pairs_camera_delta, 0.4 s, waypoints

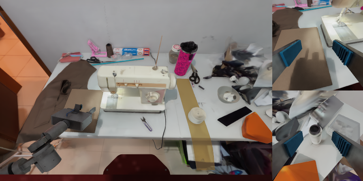R 807 92 668, 48 -3 88, 76 52 -39, 66. L -266 97 702, 17 -26 95, 98 16 -13, 69. Base. Camera 732, 0 -59 -81

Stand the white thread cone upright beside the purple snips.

R: position x=+3 y=+6 z=+28 rotation rx=+0.5 ry=-0.4 rz=-0.6 | L: position x=+0 y=+0 z=+0 rotation rx=-0.1 ry=-0.1 rz=-0.2 grip=+1 | base forward=+0 left=+0 turn_left=+0.0
